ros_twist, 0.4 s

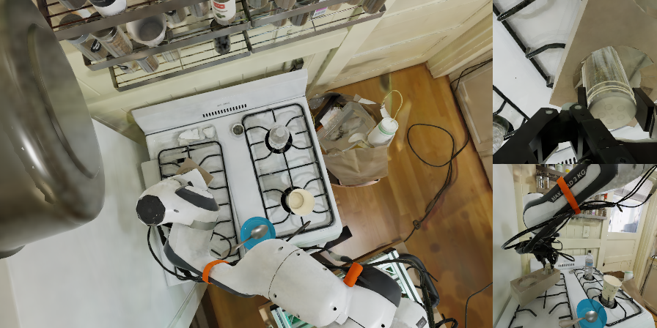R 605 304 178, 18 -18 -97, 69 73 -1, 43. Camera 474 177 1232, 10 -5 -99, -42 -91 0

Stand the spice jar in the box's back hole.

twist: {linear: {x: -0.001, y: 0.001, z: -0.035}, angular: {x: 0.00, y: 0.00, z: 0.00}}
gripper: {position: 0.003}
